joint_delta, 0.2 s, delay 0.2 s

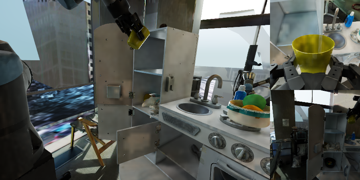R joints -206 -115 134 -151 -86 3, 454 -58 318, 64 -25 -73, -44 -89 -8, 66. Camera -66 -362 235, 84 49 -24, 51 -86 4

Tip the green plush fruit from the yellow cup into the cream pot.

R520645471305506490461
